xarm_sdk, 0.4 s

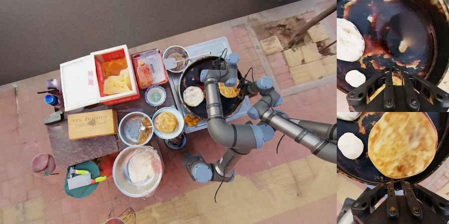R 310 -340 96, 8 0 -100, 44 -90 4, 24. L 505 -269 102, -2 -3 -100, 38 -93 2, 24. Camera 315 306 1250, 14 -7 -99, -52 -85 -1
right.set_servo_cartesian([309.8, -339.6, 96.0, 178.0, -4.1, 26.2])
right.set_gripper_position(231)
left.set_servo_cartesian([505.3, -268.7, 102.4, 178.7, 1.6, 22.2])
left.set_gripper_position(232)

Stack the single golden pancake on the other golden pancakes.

right.set_servo_cartesian([311.3, -336.2, 99.8, 178.1, -4.5, 27.4])
left.set_servo_cartesian([504.9, -262.8, 105.3, 178.6, 1.6, 23.0])
